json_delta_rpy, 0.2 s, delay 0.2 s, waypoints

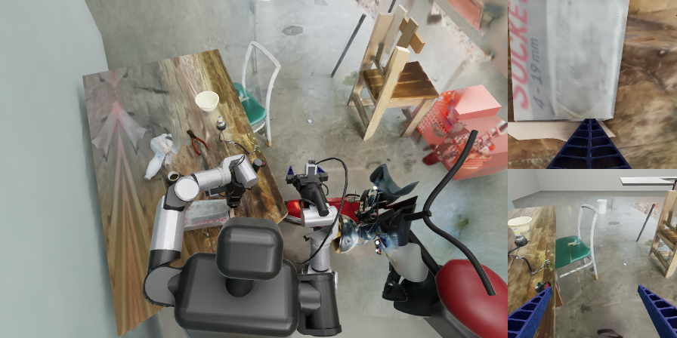R 534 -221 191, 96 14 -25, 15 -99 0, 103. L 415 101 17, -9 33 -94, 97 26 0, 0. Camera -119 -34 1185, 53 2 -85, 6 -100 2

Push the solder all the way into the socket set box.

{"left": {"position": {"x": 1.1, "y": -10.1, "z": 14.0}, "rotation": {"roll": 0.0, "pitch": 0.0, "yaw": -0.1}}}
